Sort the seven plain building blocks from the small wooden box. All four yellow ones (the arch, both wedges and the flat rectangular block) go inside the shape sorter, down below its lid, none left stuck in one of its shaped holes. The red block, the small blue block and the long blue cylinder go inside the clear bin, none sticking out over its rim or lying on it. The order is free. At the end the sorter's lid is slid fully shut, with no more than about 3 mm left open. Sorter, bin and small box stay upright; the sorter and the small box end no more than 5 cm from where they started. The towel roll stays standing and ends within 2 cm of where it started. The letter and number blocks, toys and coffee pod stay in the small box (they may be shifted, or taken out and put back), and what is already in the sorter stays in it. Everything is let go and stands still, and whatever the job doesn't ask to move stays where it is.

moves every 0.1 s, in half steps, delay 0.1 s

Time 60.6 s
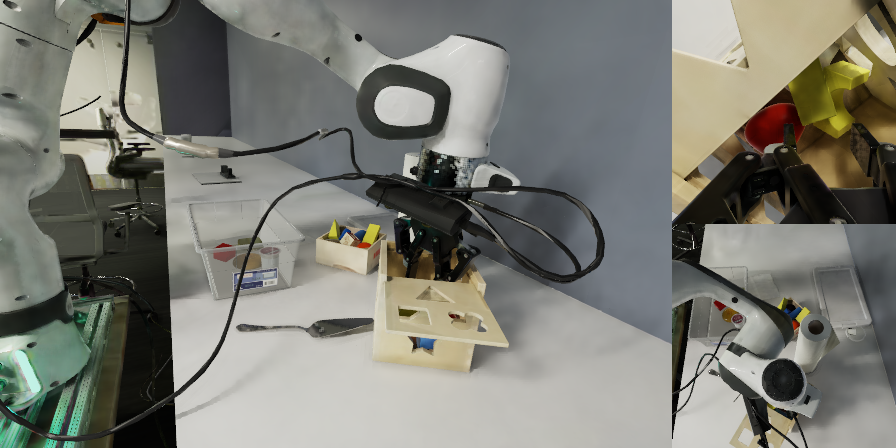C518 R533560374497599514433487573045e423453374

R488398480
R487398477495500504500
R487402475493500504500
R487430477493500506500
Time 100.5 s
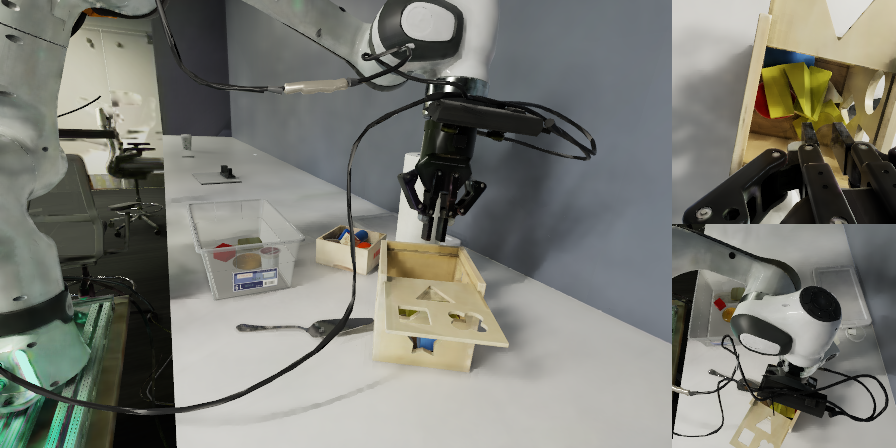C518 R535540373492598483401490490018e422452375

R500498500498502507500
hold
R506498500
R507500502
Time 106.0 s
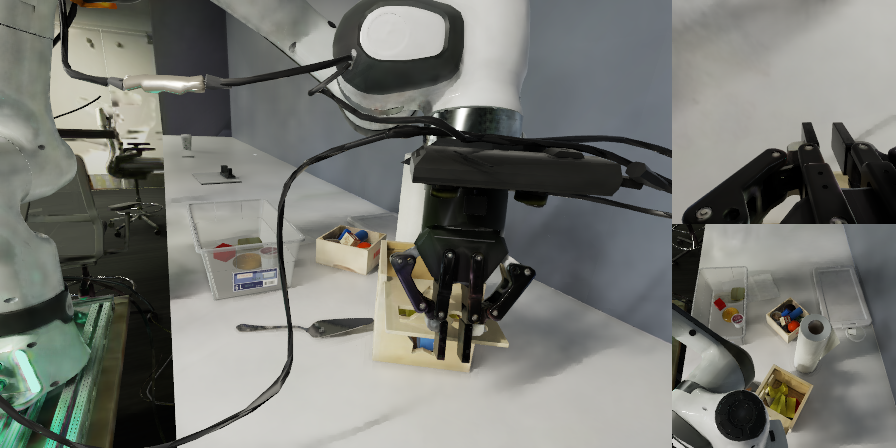C518 R526551318496596473401500513018e417449364

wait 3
R502500516
R505500532
R507500552
R506500565
R505500576
R504498580
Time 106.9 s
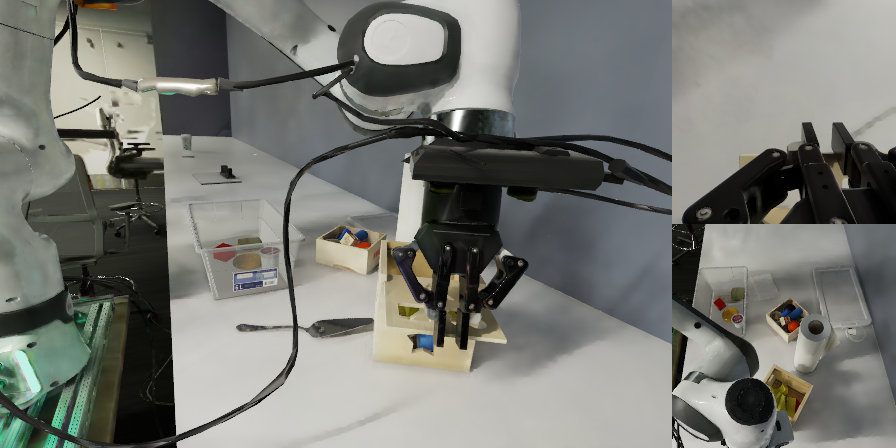C518 R528551326498596472401501512018e417449366

R503498582
R503498582
R500496558
R498496552
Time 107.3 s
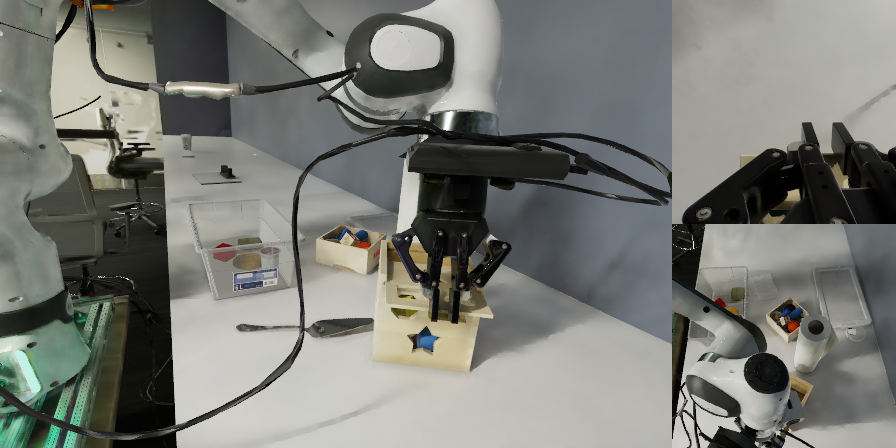C518 R529551337498596473401501512018e417449368

R499496546
R501496546
R500496537
R501494533
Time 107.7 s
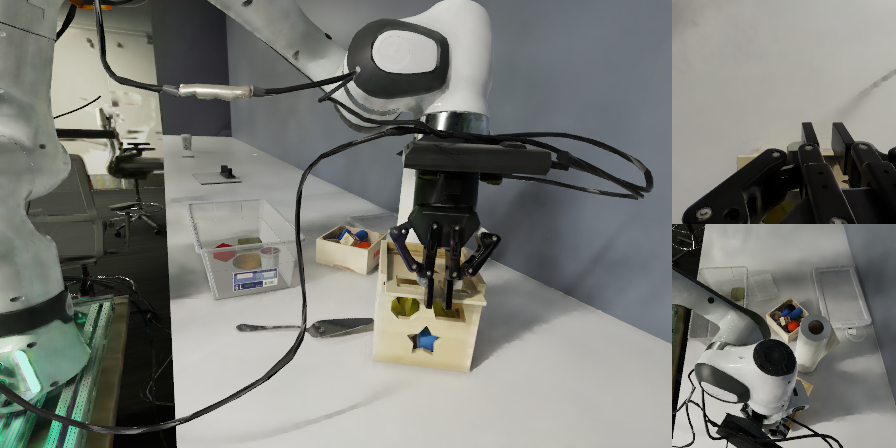C518 R529551344498596473401501512018e417449370

R501494527
R501494525
R503492524
R503492526
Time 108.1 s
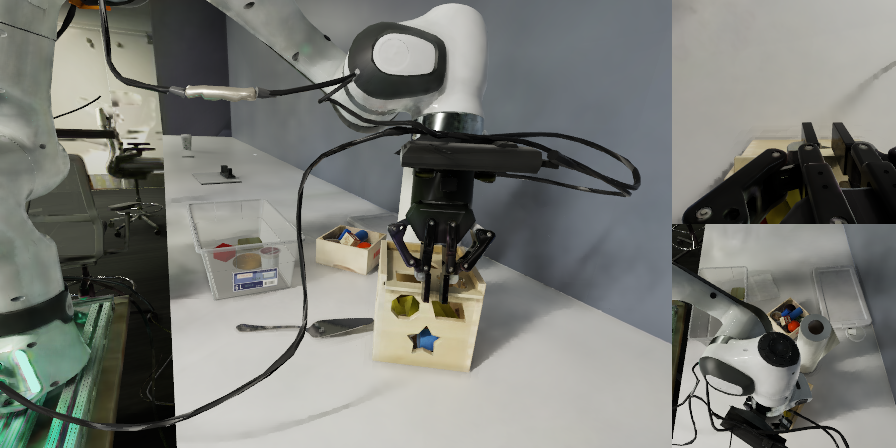C518 R530552347498596473401501512018e417449370

R503492526
R505492524
R505492517
R503492512
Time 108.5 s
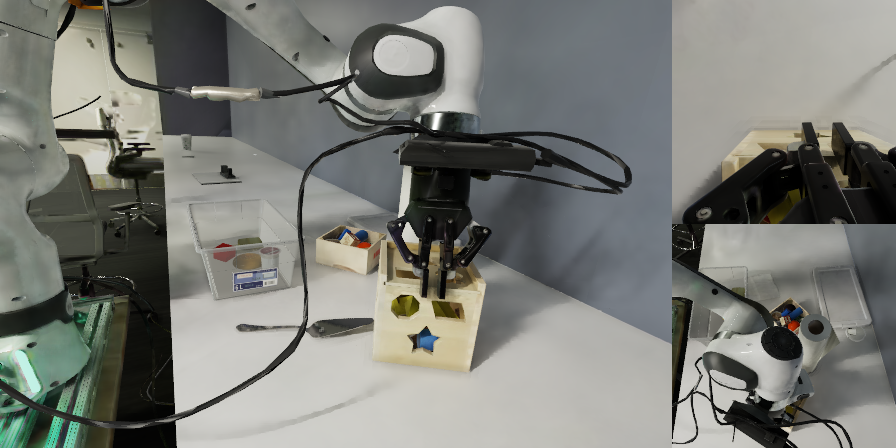C518 R530551350498596473401501512018e417449371

R504494507
R504494507
R504494507
R504494507
R504496507
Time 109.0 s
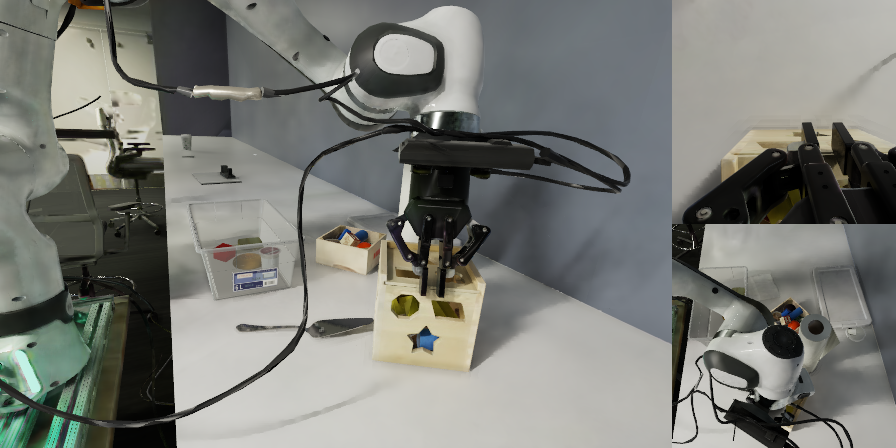C518 R529551350497596473401500512018e417449371

R505498505
R506502500
R506504498
R505506496
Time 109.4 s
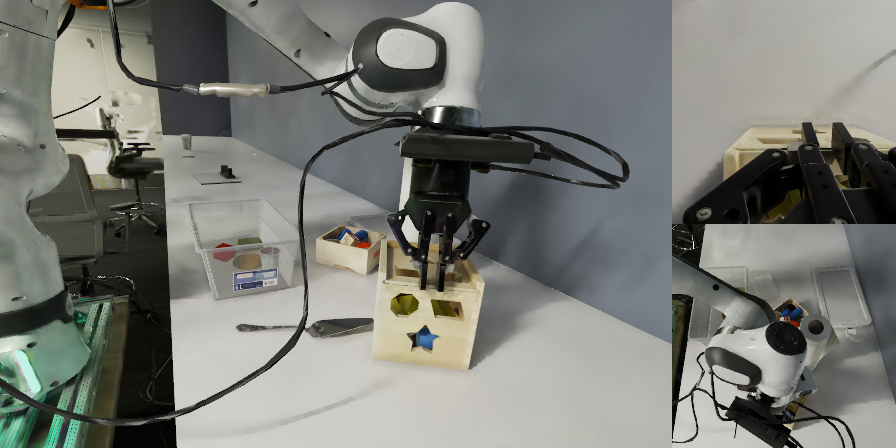C518 R530550351496596473401500513018e417449371

R503506497
R501504498
hold
hold
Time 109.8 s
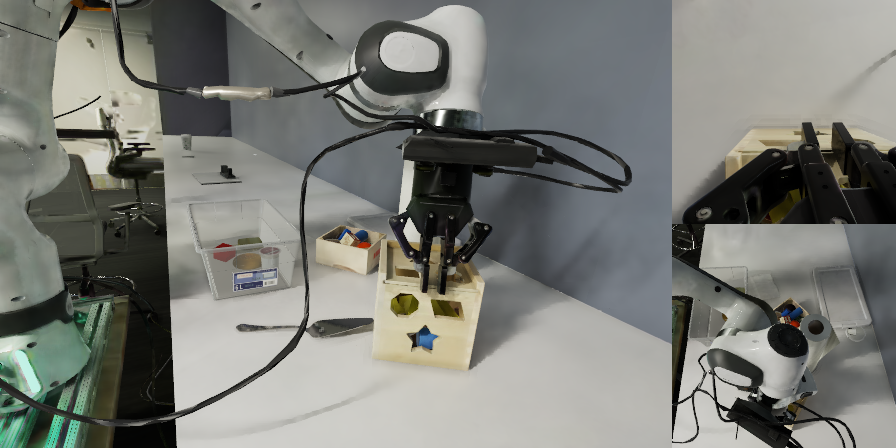C518 R530551351496596473401500513018e418450371

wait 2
R498476486
R496452472
R488428464
R479410464
R461414495
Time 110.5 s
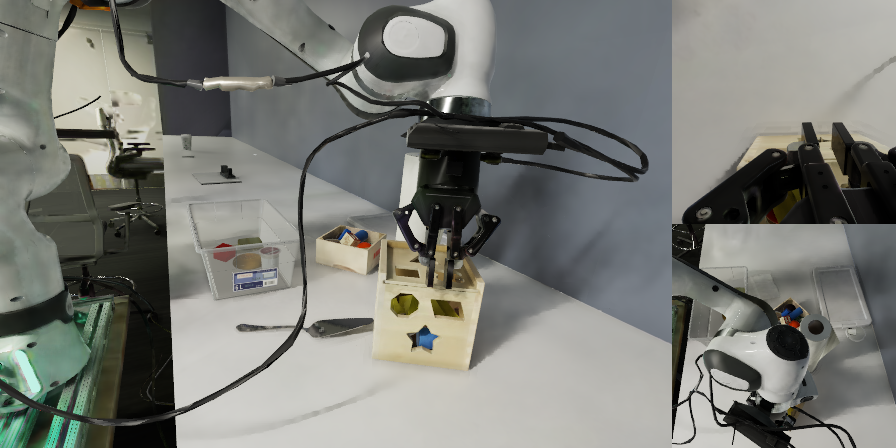C518 R531546347496596472401500515018e417449370

R445424524
R434446552501494502500
R427464571501494502500
R421482581
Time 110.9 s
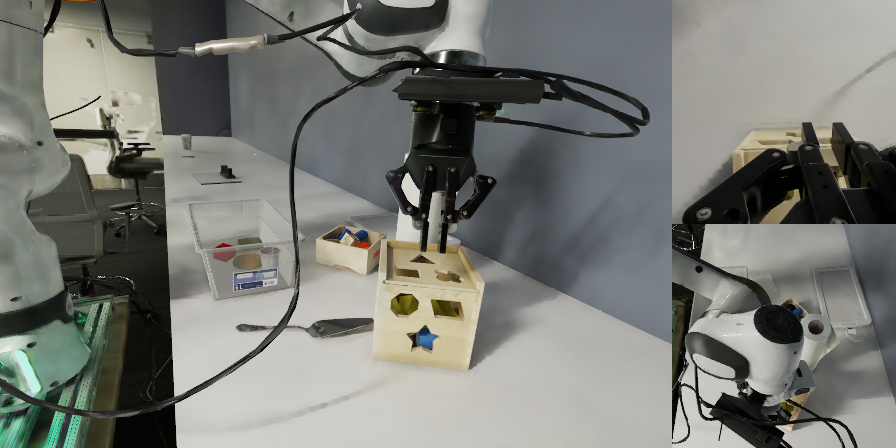C518 R526534351496596473401500514018e410446370

R419492581
R419498581501502498500
R421500579503506495500
R425502580505508495519
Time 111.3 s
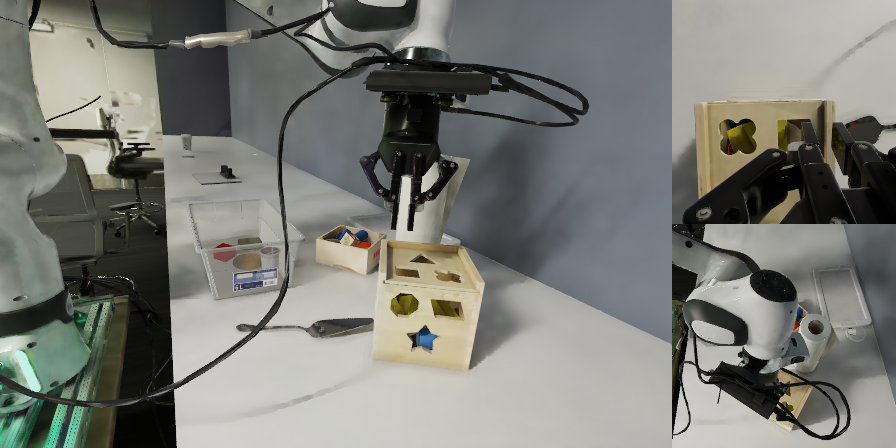C518 R519533363496596474401500515018e404443371

R430504582507510494519
R435508587509510493517
R438512590512512492507
R446516595514512492500
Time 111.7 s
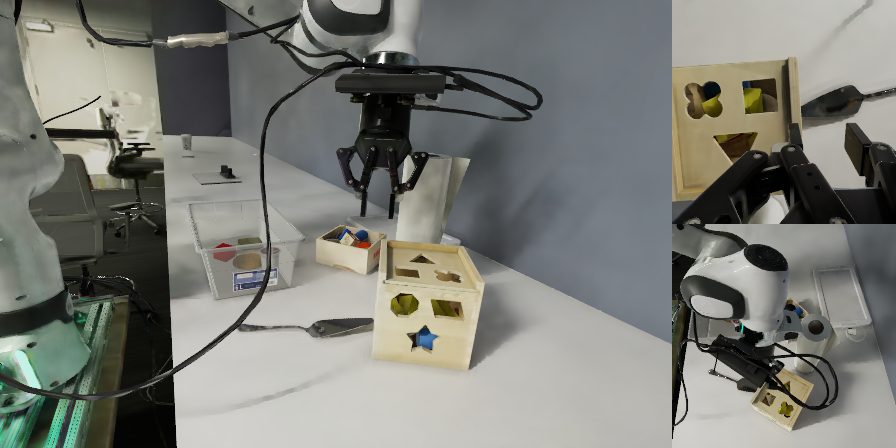C518 R511533377497597475402502520037e398441372

R451518597516514491500
R460522599516514489500
R464524600516514489500
R468526599516514489500
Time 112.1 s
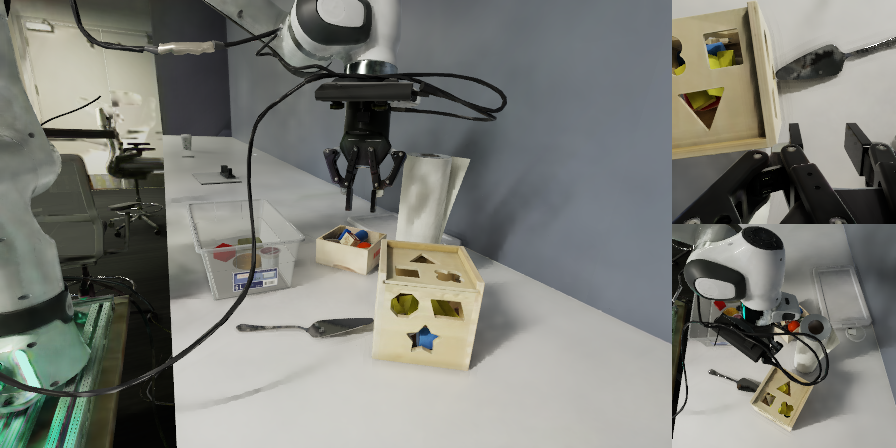C518 R507535391499598480404504527037e396441373

R470526600516514491500
R474528599516514491500
R480528597516514491500
R484532598516514491500
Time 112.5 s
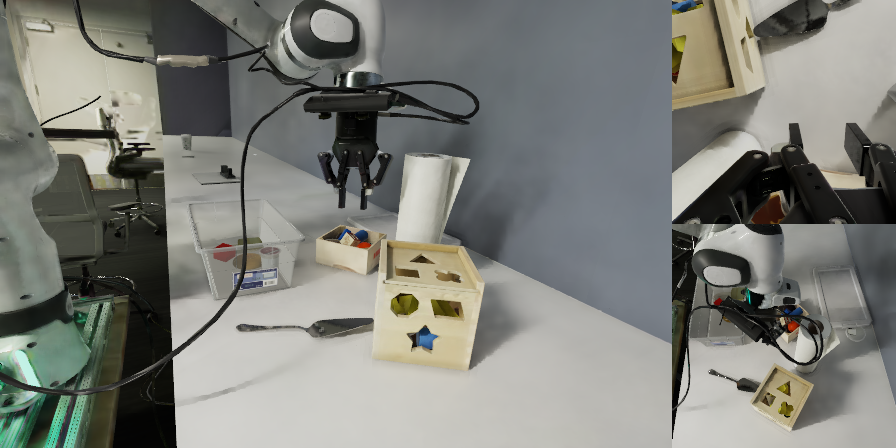C518 R504538406501599485406507534037e395441375

R491536598516516491500
R495540599514516492500
R497542599515514494500
R499542600515514494500
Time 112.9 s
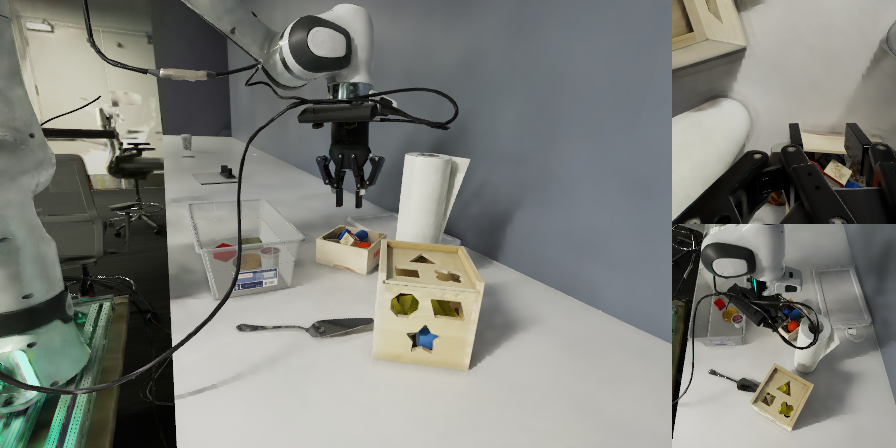C518 R504541418504599489409508540037e396441377

R501538599513514494500
R504536601513514494500
R506534602513512494500
R507524575512508497500
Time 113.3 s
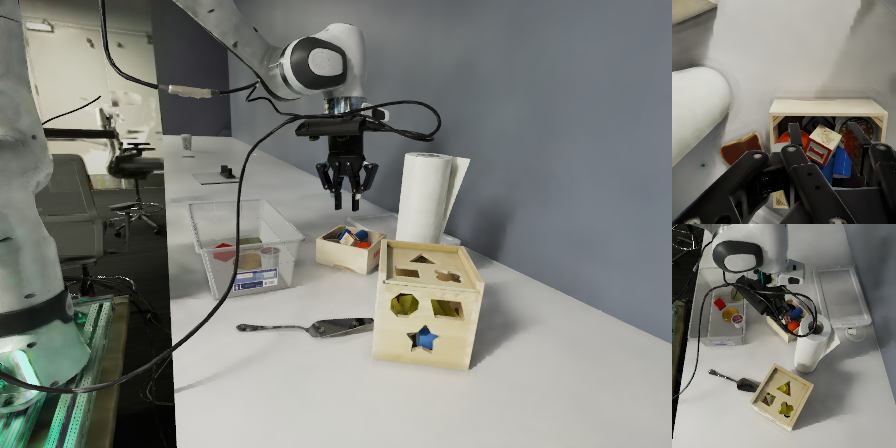C518 R503546431507600493412509546037e400443380

R507524569508506498500
R508520564506504498500
R508520564506504498500
R507516552
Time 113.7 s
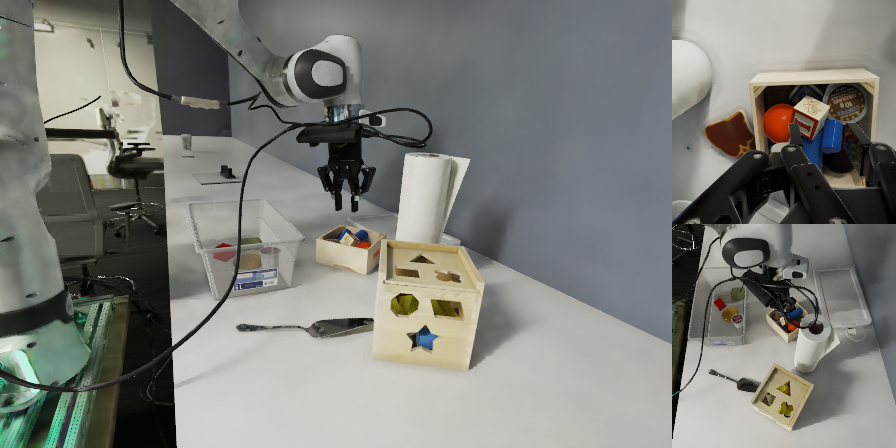C518 R504550442508600495413509549037e404444383

R508516543
R509514537
R508512535
R505510534
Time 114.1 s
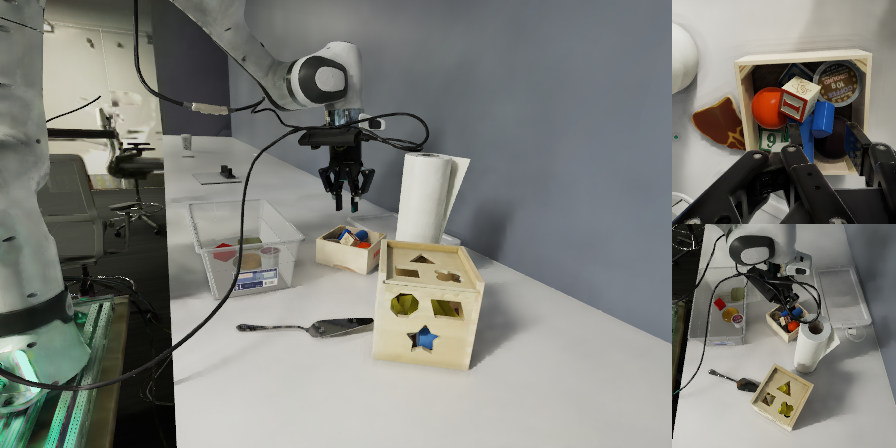C518 R504551447508600496413509549037e406446386

R505510532
R504510530
R504510528
R506510527
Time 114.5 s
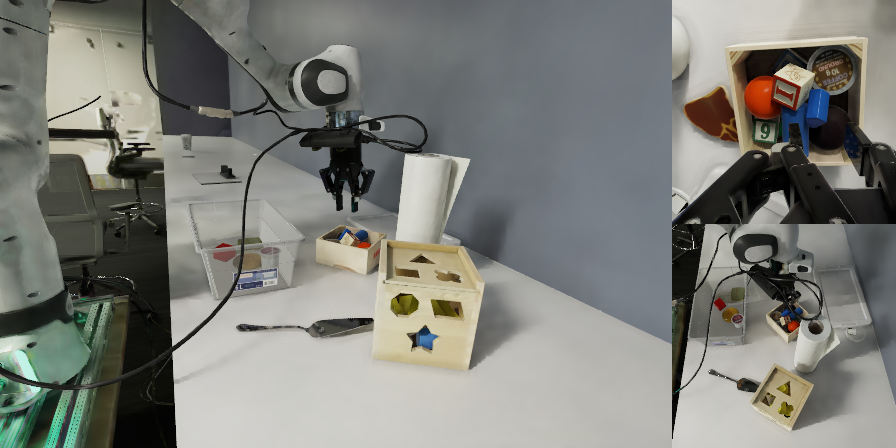C518 R504552450508600496414509550037e407447387

R504508522
R504506515
R503506510
R502504508
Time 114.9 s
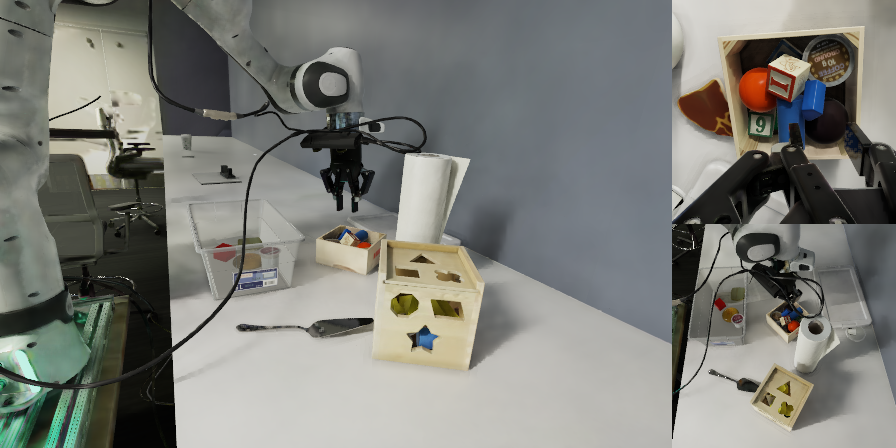C518 R505553452508600496414508550037e408447388

R502504506
R504504505
R503502503
hold
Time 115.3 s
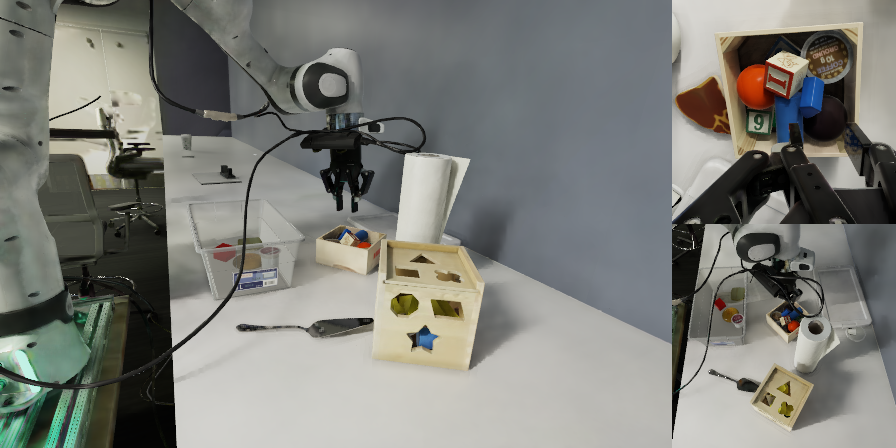C518 R505553454508600497414508550037e409448388

R503500497
R503500495
hold
hold
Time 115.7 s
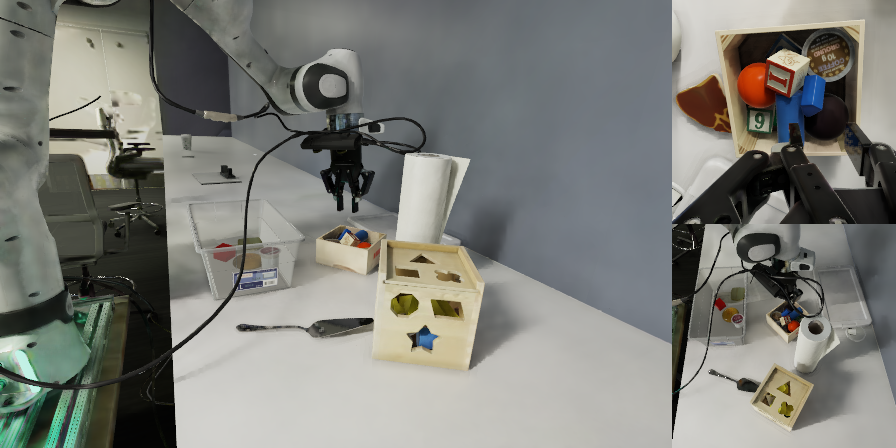C518 R505553453508600497414509550037e409448388

hold
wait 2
R502522499502496501500
R504538499504494501500
R504544499504492501500
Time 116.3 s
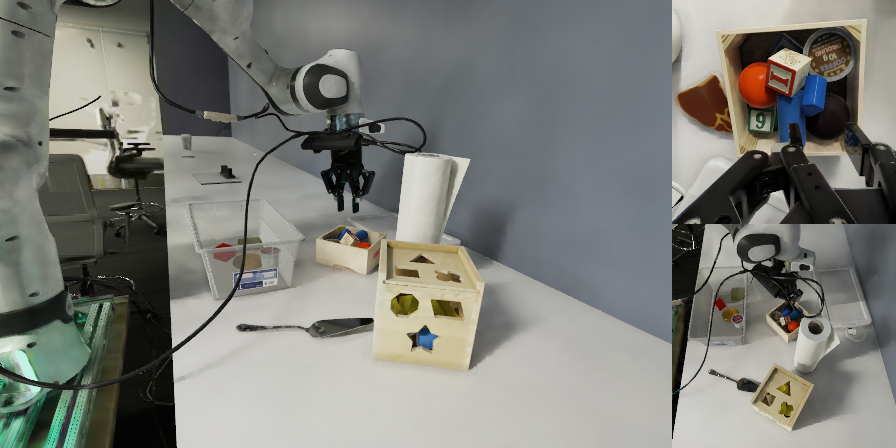C518 R506554454509600497414509550037e409448389

R501548496503494503500
R498542494503494503500
R496534493502494501500
R496528493502494501500
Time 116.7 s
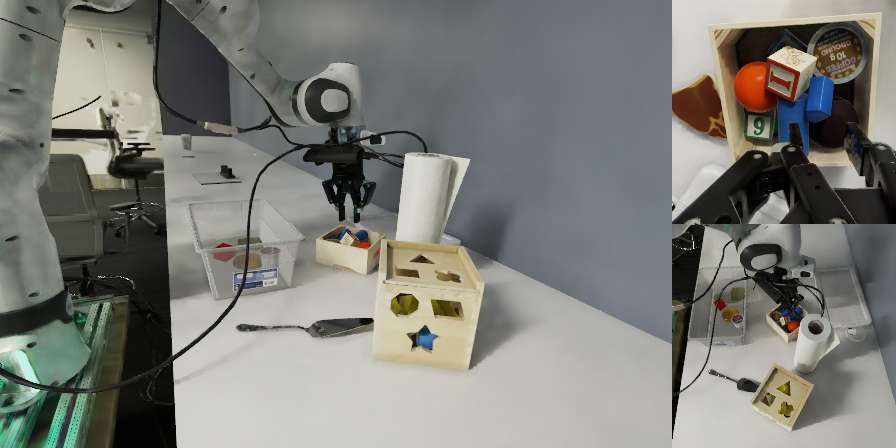C518 R507561454509600498413508549037e412450390

R494524493
R496522493
R496522493
R495522491
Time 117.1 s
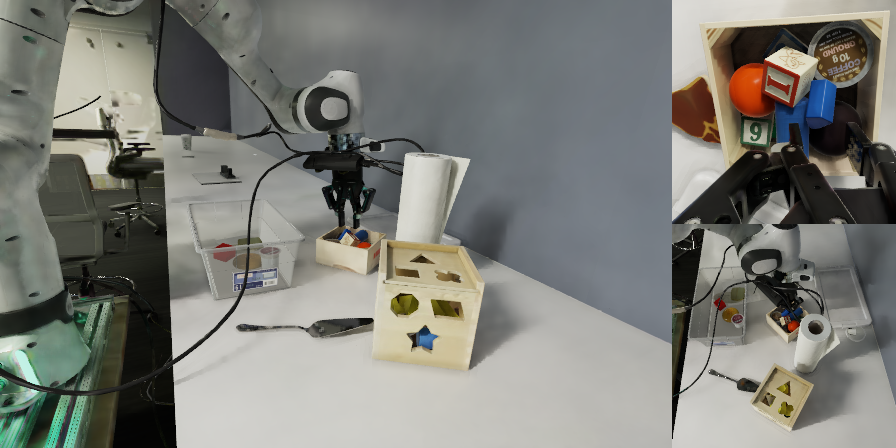C518 R506564454509600498413508549037e413450390

R495516491
R495510491
R495504491
R496502493
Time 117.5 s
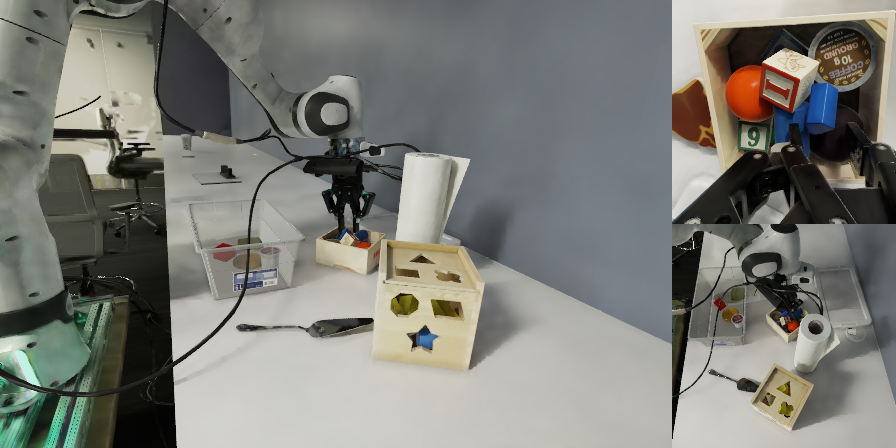C518 R506566454508600499413508548037e413451391

R496500493
R496500495
R495498497
R494496500
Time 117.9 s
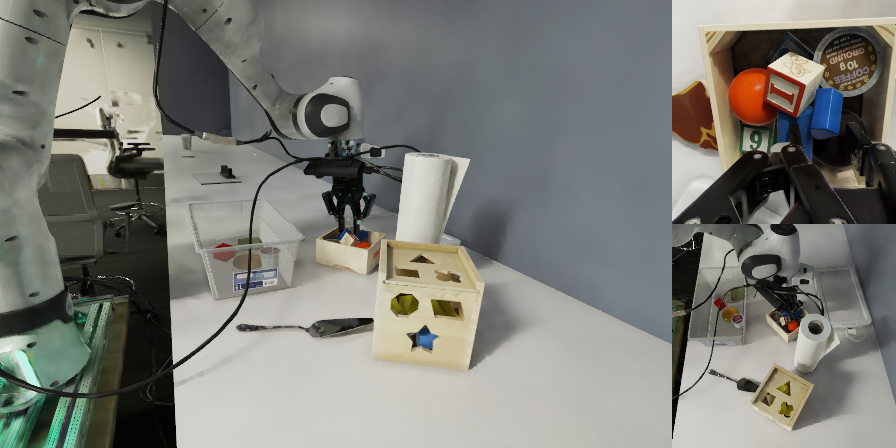C518 R507567452508600499412508547037e413451391

R494496502
R494494502
R494494502
R494496502
R496498501
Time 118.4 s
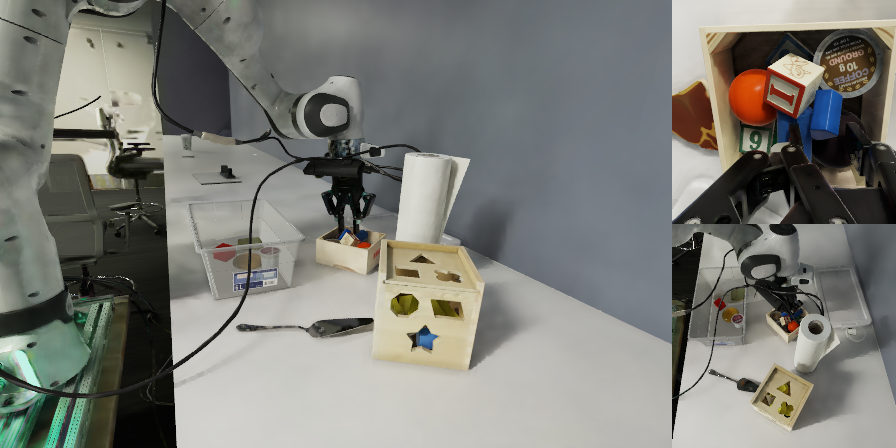C518 R506566453509600499412508547037e413451390

hold
hold
hold
hold
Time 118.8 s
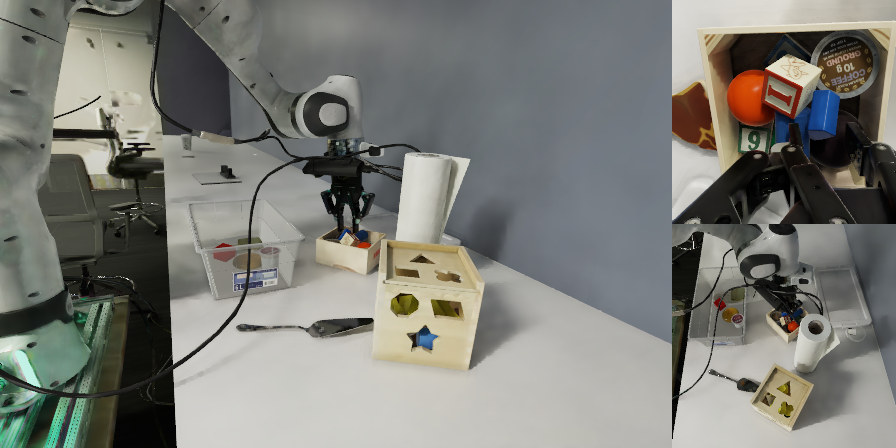C518 R506566453508600499412508547037e413450390

R501500502500500500463
R501500502500500500463
R501500502500500500465
R500500500500500500475
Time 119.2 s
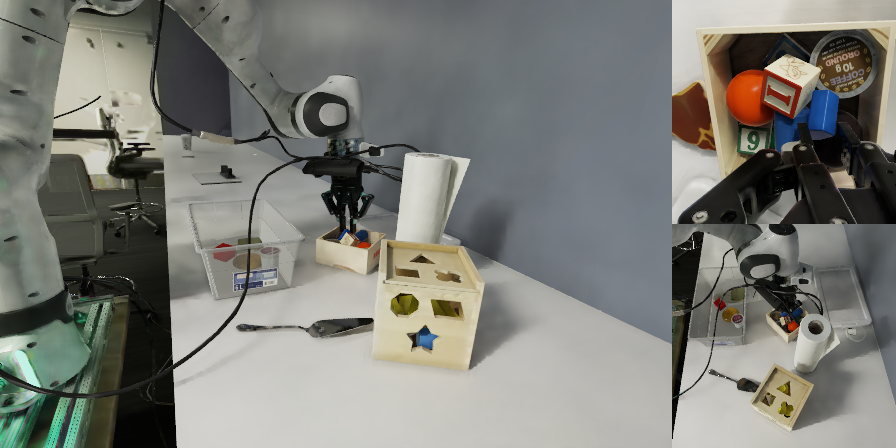C518 R506566453508600499412508547021e413450390

R500500500500500500480
R500500500500500500480
R500500500500500500480
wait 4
R500486500
R498472501
R498452501
R496436499
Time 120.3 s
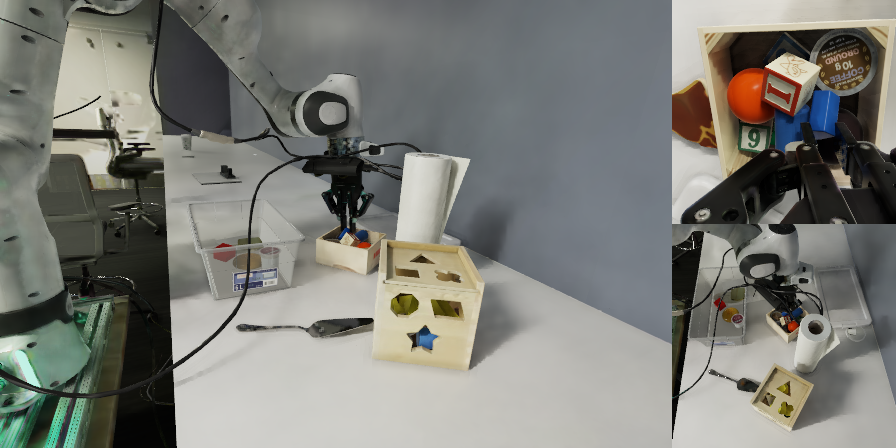C518 R506565453509600500412508547021e412450390

R493424498
R493418498
R496438499
R498462501
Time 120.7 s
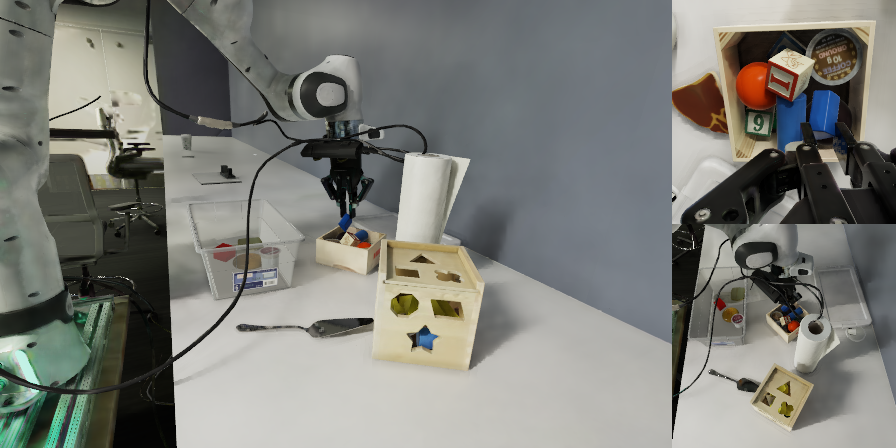C518 R505554453509600500412508547021e408447388

R500486500
hold
hold
hold
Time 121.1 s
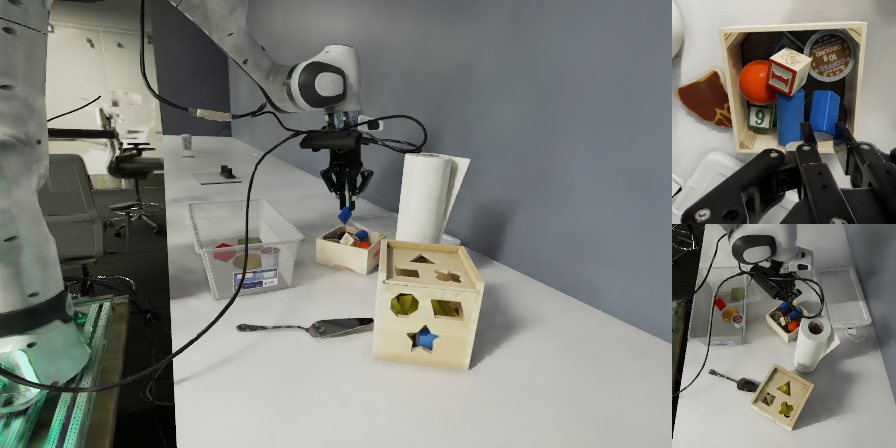C518 R505552453509600500412508547021e407446387

R505500503
R505500505
R505500505
R505502505
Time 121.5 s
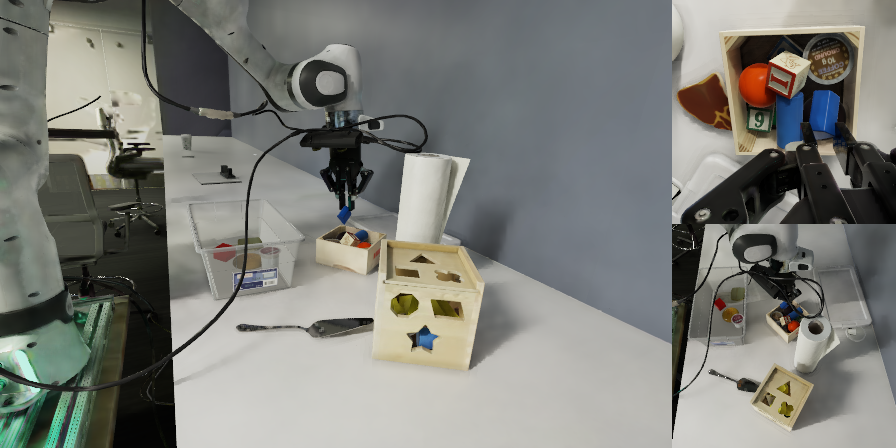C518 R505552452508600499412508547021e407447387

R503504503
hold
hold
hold
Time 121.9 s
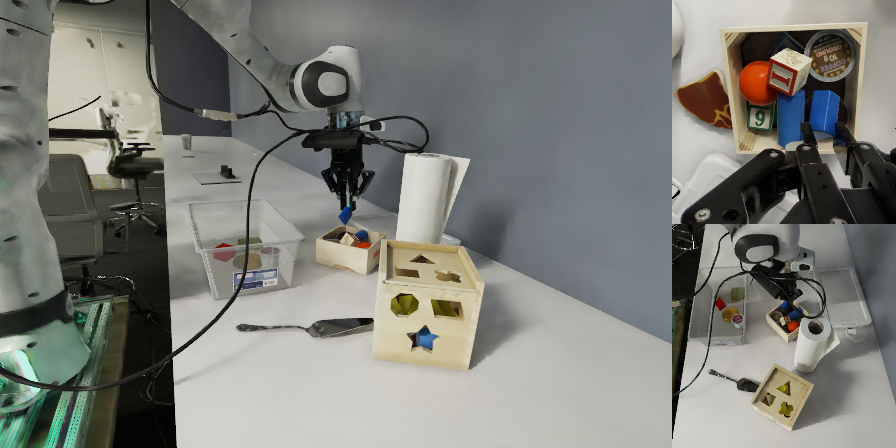C518 R505552453508600499412507547021e408447387

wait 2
R486474494
R473452487
R450440477
R429436468501502502490
R409446457
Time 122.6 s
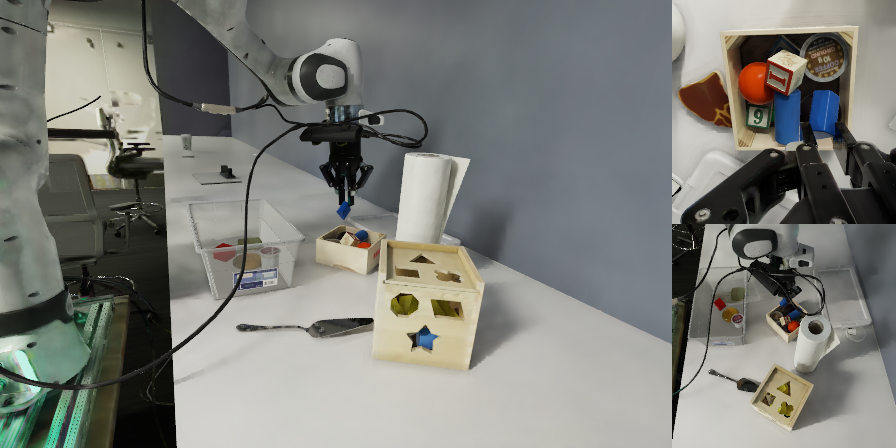C518 R503548453507600499412507547021e405446386

R396460451499502504490
R389472446499502504490
R388480443500502506490
R388488443500504506490
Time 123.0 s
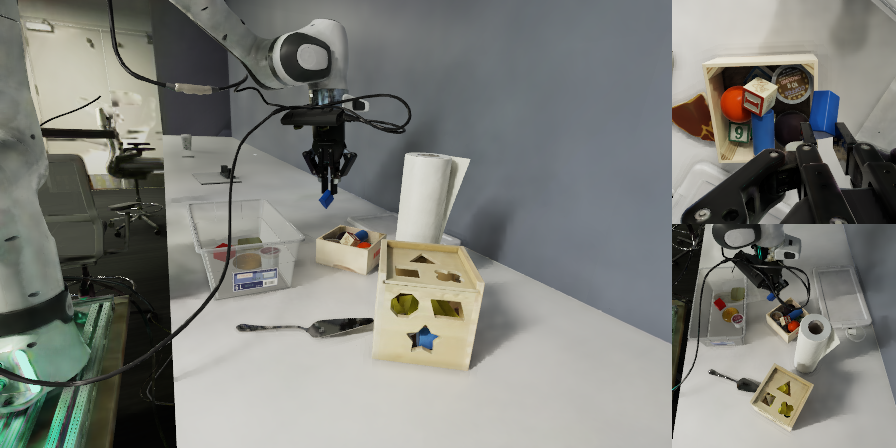C518 R492541448504600499412504548021e396442381

R388494443500504506490
R390502442499504504490
R390508442499504504490
R390516444501504504490
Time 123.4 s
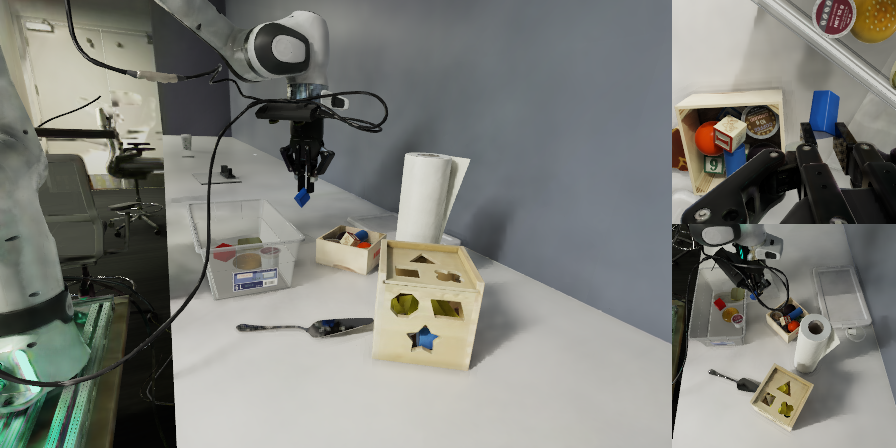C518 R478540443500600498413501549021e386439375

R390522444502506506490
R395530445502506506490
R397536444499506504490
R402542447499504504490
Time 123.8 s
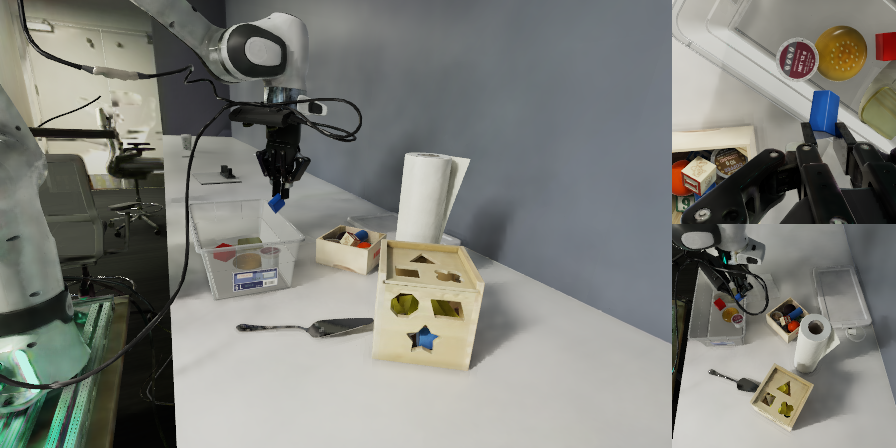C518 R463544436494600498413496550021e376438370

R404546448501506504490
R408552454501506502490
R414556454502506501490
R421564458504506499490
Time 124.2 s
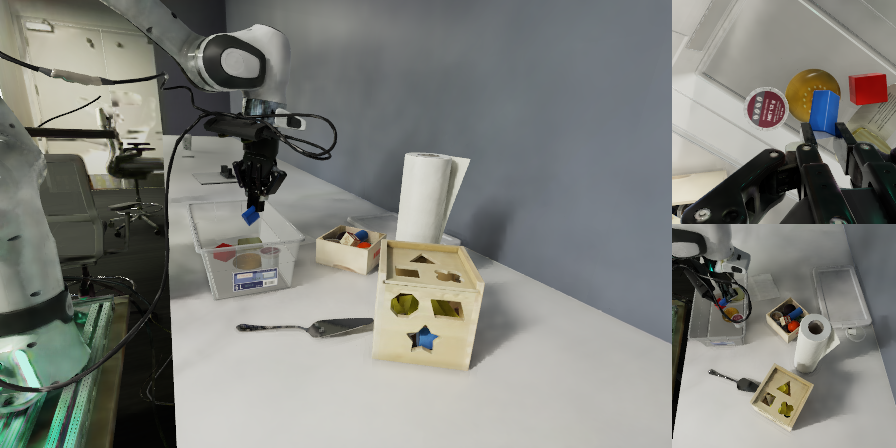C518 R450551430489599496414492550020e370438366

R429568462503506497490
R450552471503504495490
R465554479502504493490
R477552486504504493490
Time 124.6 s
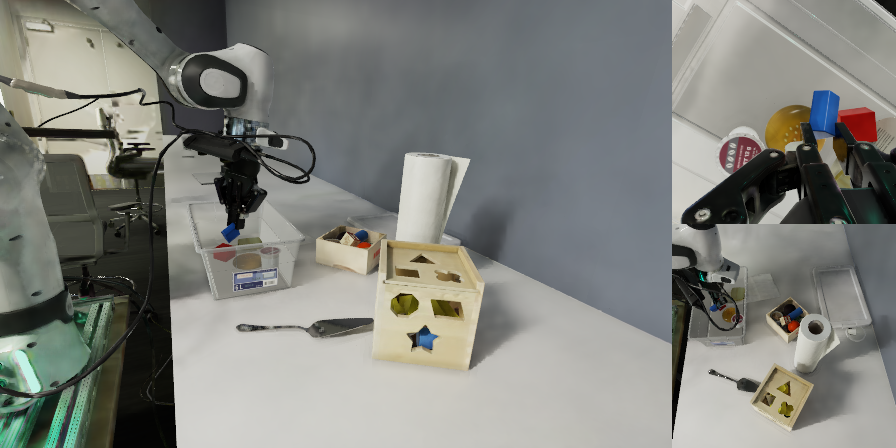C518 R443558427487599496414490551020e367439364

R480554489504504493490
R485546490502504493490
R488542493502504493490
R493538496503504495490
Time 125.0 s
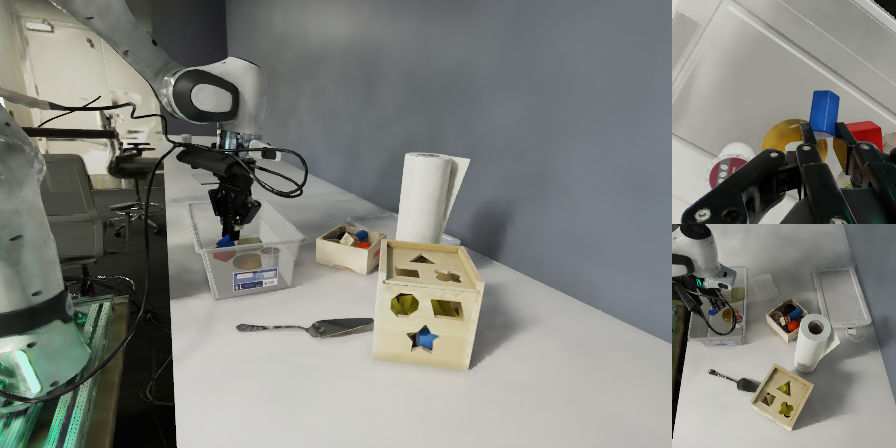C518 R440565425488599497414491551020e367439364

R495536497503504495490
R497536497501504496490
R498534499501504496490
R498534499501504496490
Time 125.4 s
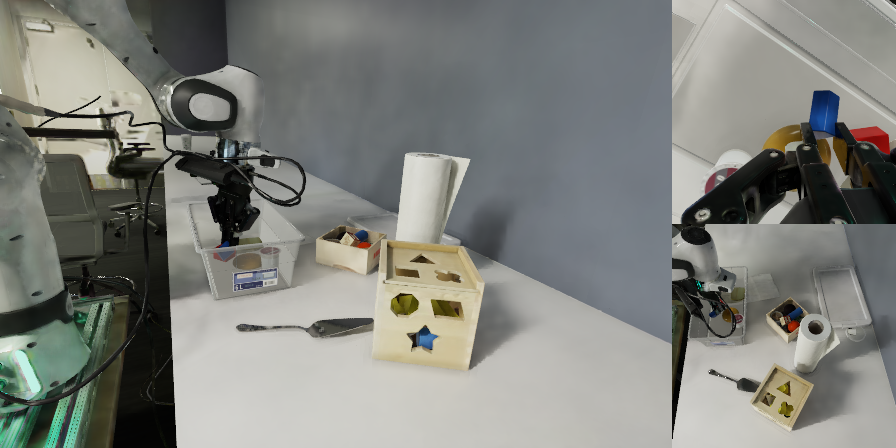C518 R440568425488599497414491551020e368438365

R498532499501504496490
R495526497501504496490
R495520497501504496490
R495514497503504495490
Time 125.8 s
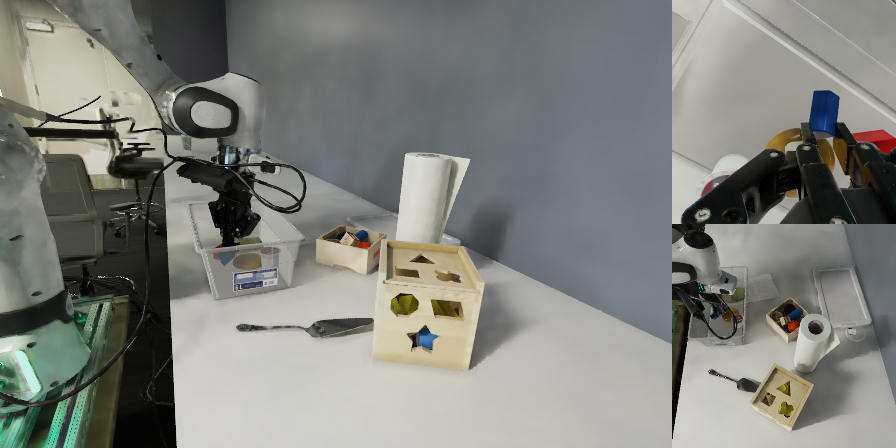C518 R440571425488599497414491551020e370438366

R497512497503504495490
R497512497503504495490
R495510497503504495490
R495510495
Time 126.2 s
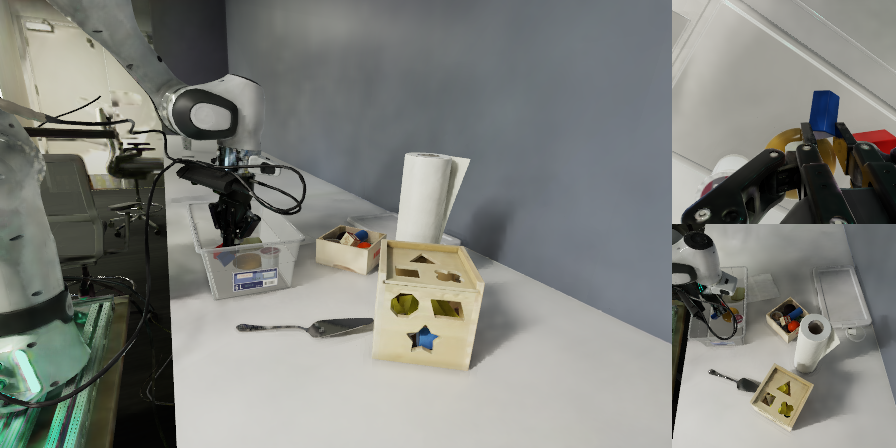C518 R440572425489599498415491551020e371438366

R495504497
hold
R498496501
R500494500
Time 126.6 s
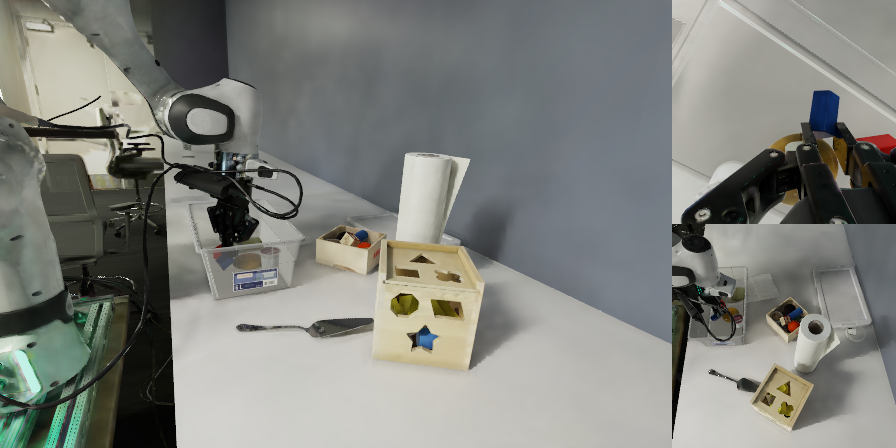C518 R440573425490599498415492552020e371438366

R500494500
R499496498
hold
hold
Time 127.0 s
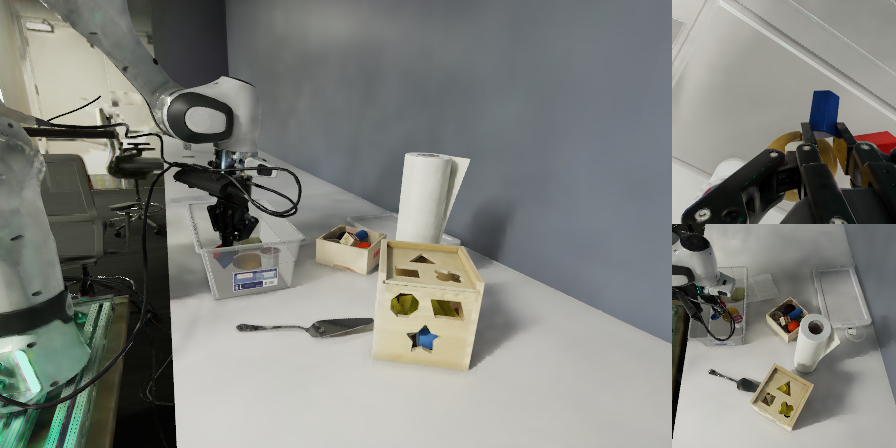C518 R440572425490600499415492552020e370438366

hold
hold
hold
R500500500498500501514
R500500500498500501511
